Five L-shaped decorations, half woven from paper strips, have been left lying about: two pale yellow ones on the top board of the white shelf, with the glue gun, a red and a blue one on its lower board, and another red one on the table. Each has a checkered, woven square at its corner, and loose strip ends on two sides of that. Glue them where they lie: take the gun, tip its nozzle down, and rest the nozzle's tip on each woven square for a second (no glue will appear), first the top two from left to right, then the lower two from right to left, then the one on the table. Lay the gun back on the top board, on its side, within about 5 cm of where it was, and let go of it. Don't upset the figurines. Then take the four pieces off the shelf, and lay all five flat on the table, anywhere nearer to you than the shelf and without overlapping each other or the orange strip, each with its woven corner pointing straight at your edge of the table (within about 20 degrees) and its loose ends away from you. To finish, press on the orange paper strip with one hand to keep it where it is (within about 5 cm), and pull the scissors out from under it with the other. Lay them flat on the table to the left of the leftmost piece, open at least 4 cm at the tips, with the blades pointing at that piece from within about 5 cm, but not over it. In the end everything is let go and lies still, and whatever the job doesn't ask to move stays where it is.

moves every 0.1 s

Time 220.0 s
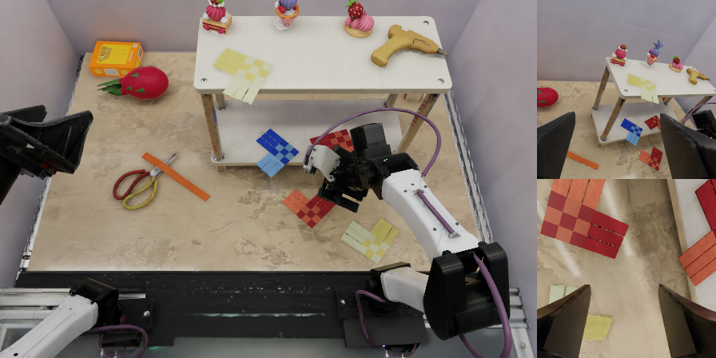C563 R549718357467587536537477590070 L436609333531491595589467467086

R502485518509528517500
R502485520509527518500
R503485521509527518500
R503484522509527518500
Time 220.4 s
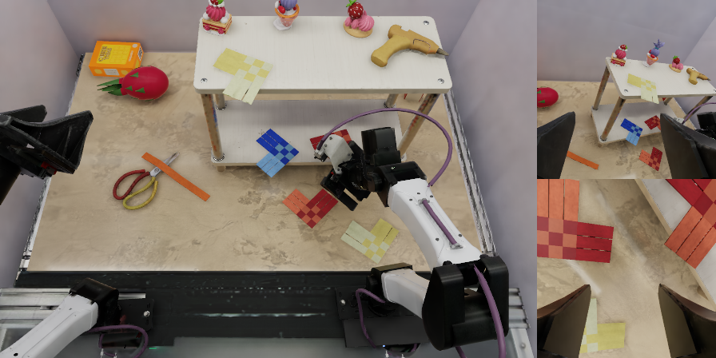C563 R552717360467582547561481577070 L436609333531491595589467467086

R503483523509527518500
R503482523510527518500
R505481523510528517500
R505480524511528517500
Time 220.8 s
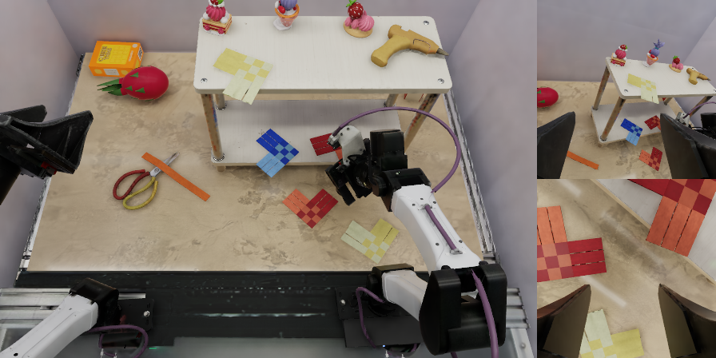C563 R553717363469577556580489559070 L436609333531491595589467467086

R506478525511528517500
R507479527511527515500
R508479529511525514500
R506483533511519510500
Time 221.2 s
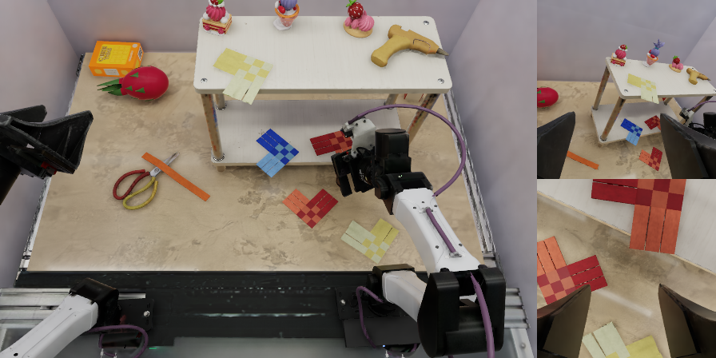C563 R555715367473571565591498540070 L436609333531491595589467467086

R505488534510514507500
R504491530508510504500
R504491528508507503500
R503487527509506502500
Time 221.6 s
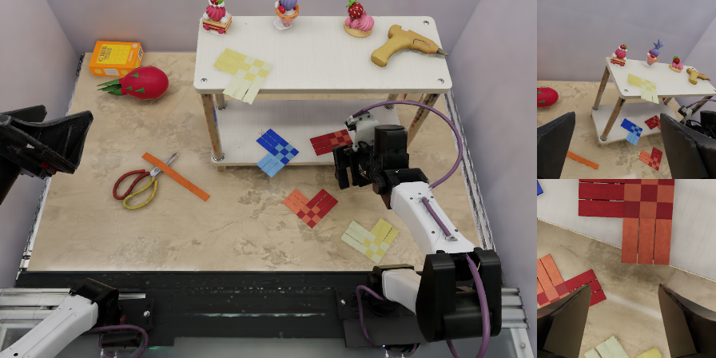C563 R555717371475571566594502534070 L436609333531491595589467467086

R503486528510505501500
R502485527509504501500
R502483526510504501500
R502482527510504501500
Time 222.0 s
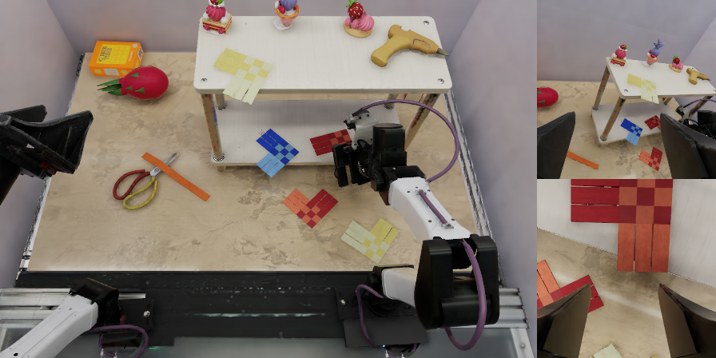C563 R555719373475571566594502533070 L436609333531491595589467467086

R502480528511504501500
R502479527510504501500
R502477525510504500500
R503475524511504500500
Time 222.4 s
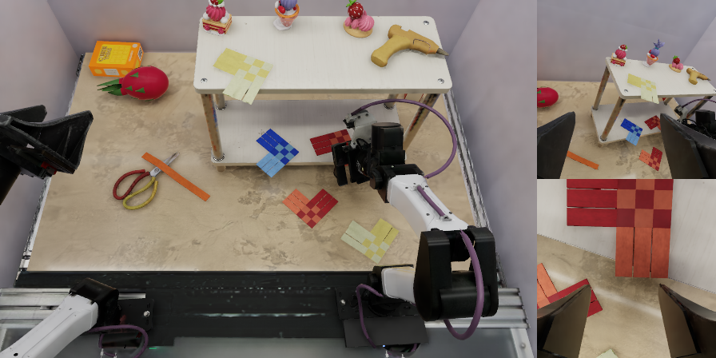C563 R555721374475572565594503533070 L436609333531491595589467467086

R503474523511504500500
R502475522511503501500
R502475521511503501500
R502477519510503501500
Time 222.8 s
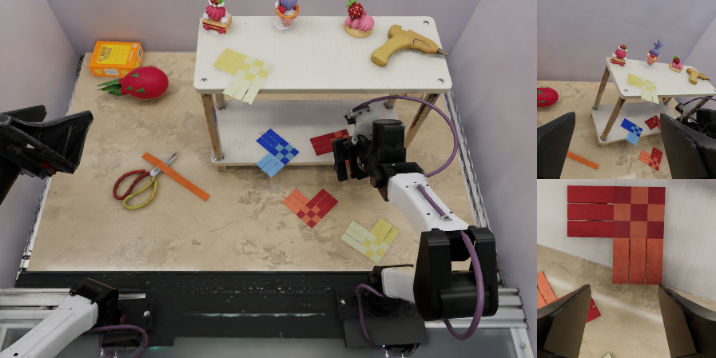C563 R556718377476568569595501532070 L436609333531491595589467467086

R502484514507503500500
R501491507504502500500
R501496502
hold
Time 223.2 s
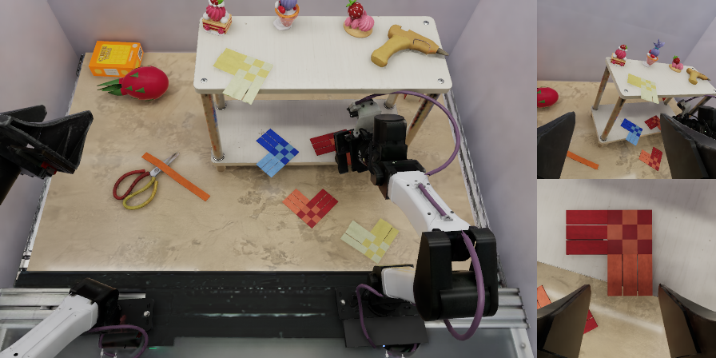C563 R556714380477565573595500530070 L436609333531491595589467467086

R499500498
R499500498
R499500498
R499500498
R499501498
R499502498
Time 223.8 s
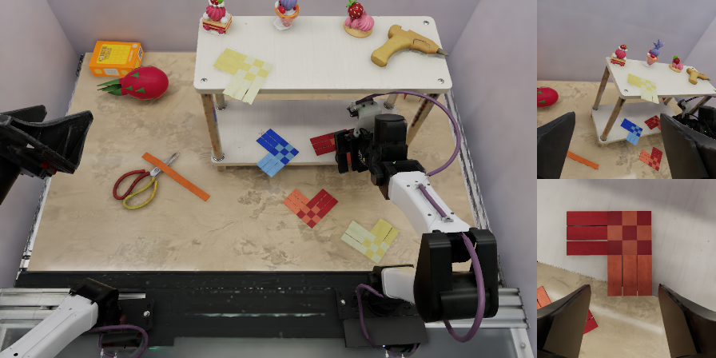C563 R556714380477564573596500530070 L436609333531491595589467467086

R499502498
R500503498
R500504501
R500506504
R500508510
R500511516
R500513517
R500511517
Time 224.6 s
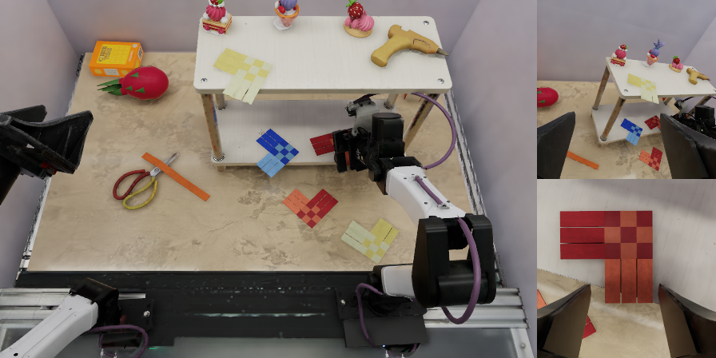C563 R556718382478567571596501530070 L436609333531491595589467467086

R500508513
R500506510
R501506507
R501507505
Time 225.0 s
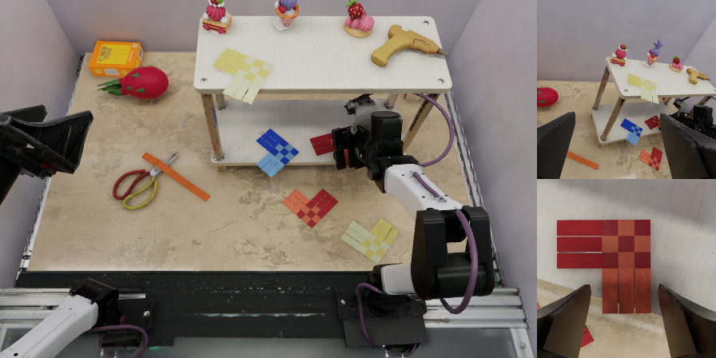C563 R556718385477564573596500530070 L436609333531491595589467467086

R501509502
R501511501
R501513500
R501515499
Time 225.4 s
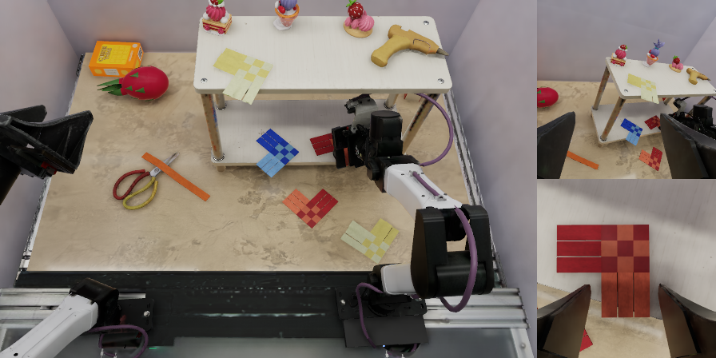C563 R556718386477563574596500530070 L436609333531491595589467467086

R501516498
R501516496
R501516495
R501516495497499500500
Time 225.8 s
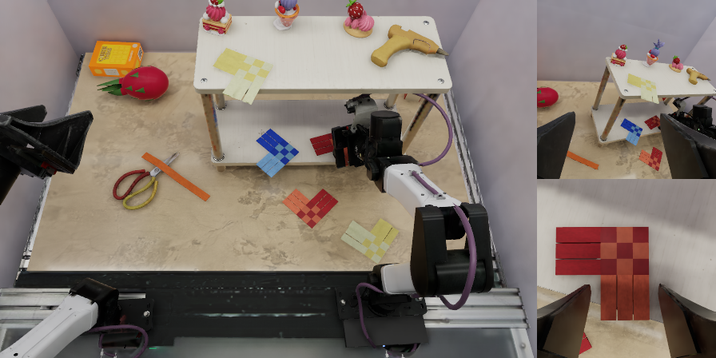C563 R556718386477563574596499530070 L436609333531491595589467467086

R501516495497499500491
R501515495497499500490
R502514495497500500481
R501508497498500500487
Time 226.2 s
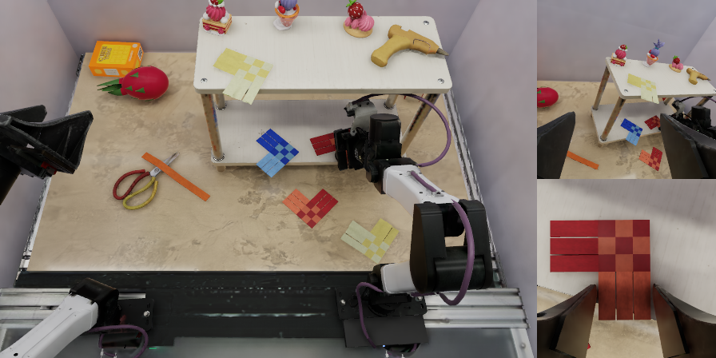C563 R556721386478564574596500529056 L436609333531491595589467467086

R500504499499499500486
R500504498498499500493
R500500496498499500493
R500495494498500499493
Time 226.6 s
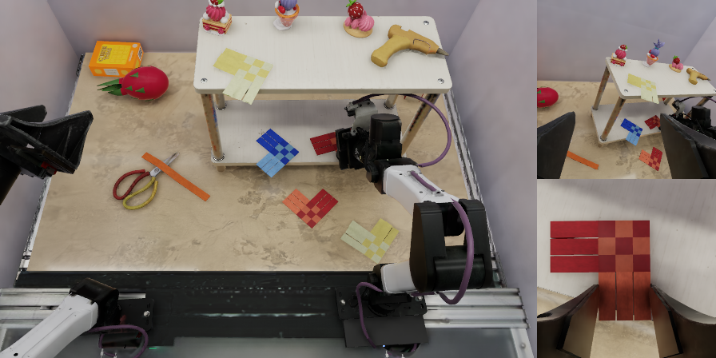C563 R556721386477564574596500529052 L436609333531491595589467467086

R500486490
R500478486
R500478487
R500479494
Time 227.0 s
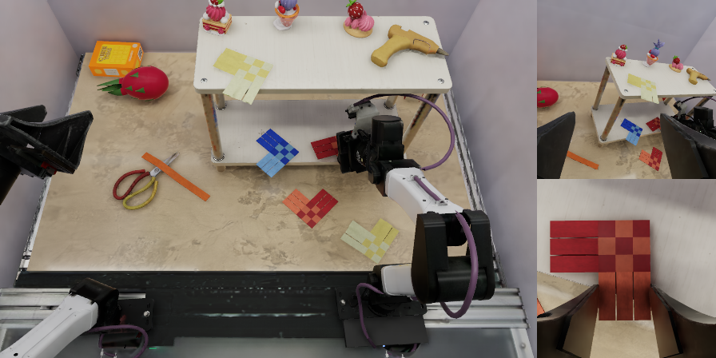C563 R556719382477566572596501529052 L436609333531491595589467467086

R499482500
R499484504
R499482506503500500490
R499481507504500500490
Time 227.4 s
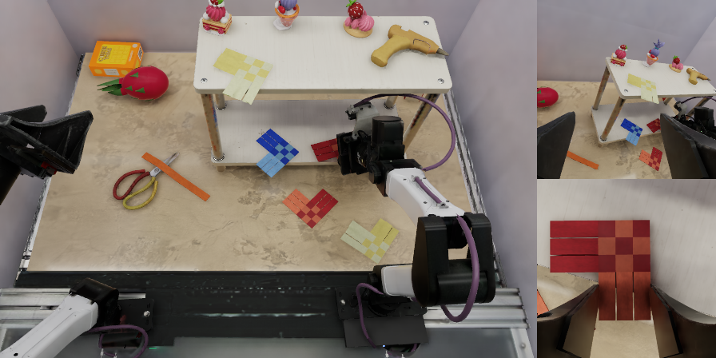C563 R557719381477567570596501529052 L436609333531491595589467467086

R499482507504500500490
R499487504504500500490
R500494501
hold
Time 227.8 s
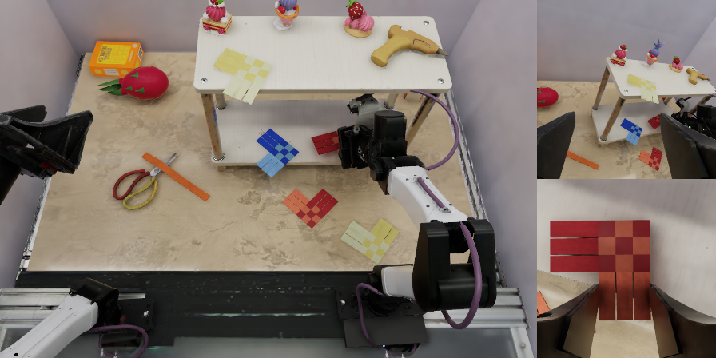C563 R556715383477564573596500530052 L436609333531491595589467467086

hold
R500503499
R499503499
R499502499
R500502499
R501502499499500500504
R501503499499500500490
R500502499499500500493
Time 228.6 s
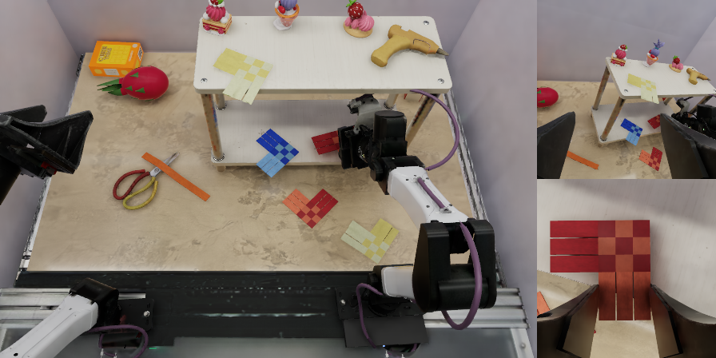C563 R556715383477564573596500530052 L436609333531491595589467467086

R499502499499500500493
R501500495500502500493
R503499491501505500490
R507495482504512501490
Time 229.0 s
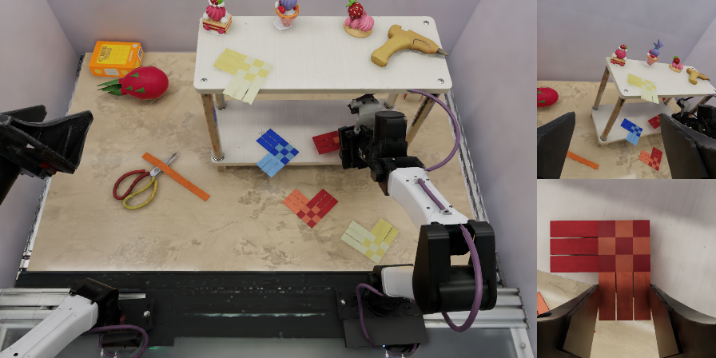C563 R557714382479564574596499528052 L436609333531491595589467467086

R510493473506518502490
R513493469507524505490
R517494470508527507490
R521500471506530509504
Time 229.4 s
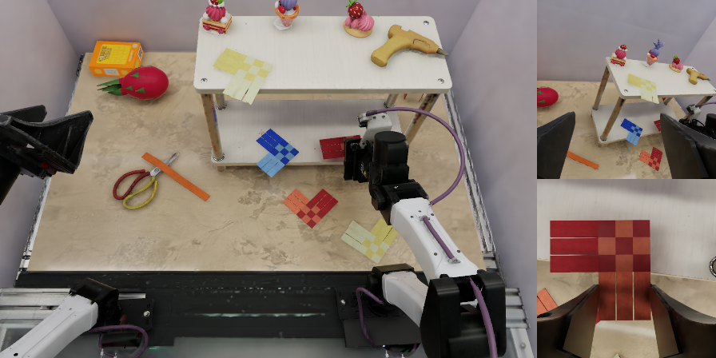C563 R560711373491556582599501511052 L436609333531491595589467467086

R522505470503531510500
R524508470501532511490
R525511468499532511490
R527514466496532511490
